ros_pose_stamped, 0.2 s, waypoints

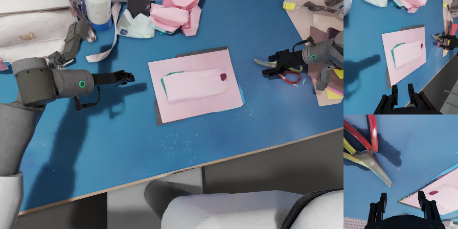R 455 -323 67, 13 34 -93, -83 56 9, 57. L 367 167 171, 25 -69 -68, 8 -69 72, 20. Camera 157 205 852, 16 -22 -96, -6 -98 21
right_pose: {position: {x: 0.4551, y: -0.3228, z: 0.0674}, orientation: {x: -0.454, y: 0.872, z: 0.122, w: 0.137}}
right_gripper: {position: 0.0571}
left_pose: {position: {x: 0.3667, y: 0.1672, z: 0.1714}, orientation: {x: 0.913, y: 0.084, z: 0.102, w: 0.387}}
left_gripper: {position: 0.0203}

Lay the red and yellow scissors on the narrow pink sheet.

right_pose: {position: {x: 0.4659, y: -0.3440, z: 0.0679}, orientation: {x: -0.525, y: 0.835, z: 0.107, w: 0.125}}
right_gripper: {position: 0.0597}
left_pose: {position: {x: 0.3668, y: 0.1670, z: 0.1715}, orientation: {x: 0.913, y: 0.085, z: 0.102, w: 0.387}}
left_gripper: {position: 0.0213}
